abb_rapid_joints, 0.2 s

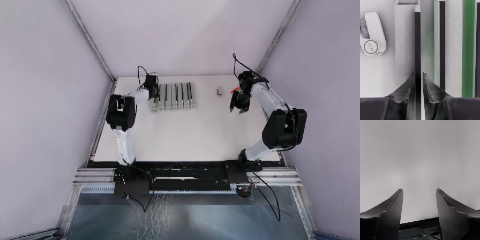R joints -1 89 71 -59 5 19, 296 -312 141, 24 -9 -97, -34 -94 0, 45. L joints -16 124 85 -6 -11 -9, 533 184 61, 73 -1 -68, -3 -100 -1, 7. Camera -145 29 852, 49 -1 -87, -7 -100 -3
T_ROB_R: MoveAbsJ [-1.0,89.0,71.5,-58.8,4.6,18.8], vmax, fine, tool0;
T_ROB_R: g_MoveTo 44.6;
T_ROB_L: MoveAbsJ [-15.9,123.8,85.4,-5.9,-10.8,-9.0], vmax, fine, tool0;
T_ROB_L: g_MoveTo 7.0;

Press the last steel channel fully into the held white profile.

T_ROB_R: MoveAbsJ [-1.1,89.5,71.7,-59.1,4.5,19.0], vmax, fine, tool0;
T_ROB_R: g_MoveTo 45.6;
T_ROB_L: MoveAbsJ [-16.2,126.6,87.3,-2.2,-12.4,-9.8], vmax, fine, tool0;
T_ROB_L: g_MoveTo 0.0;
